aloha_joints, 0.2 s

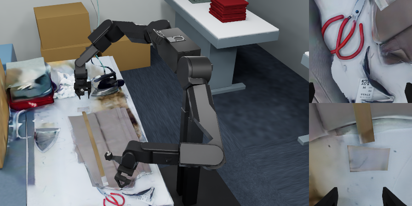R joints -71 56 108 -64 -37 49 25, 517 -445 93, 1 1 -100, 98 -20 1, 49. L joints 10 -49 -23 102 49 -10 -76, 469 309 136, 19 -14 -97, -57 -82 1, 99. Torso joints 15. Base. Camera 694 1308 1219, -28 -78 -56, -94 34 0
[0.168, -0.855, -0.402, 1.787, 0.854, -0.179, -1.335, 0.99, -1.231, 0.980, 1.890, -1.124, -0.644, 0.863, 0.432, 0.49, 0.015, 0.000, 0.000, 0.000]

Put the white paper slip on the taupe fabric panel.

[0.168, -0.855, -0.402, 1.787, 0.854, -0.179, -1.335, 0.99, -1.230, 0.964, 1.891, -1.108, -0.637, 0.865, 0.421, 0.50, 0.015, 0.000, 0.000, 0.000]
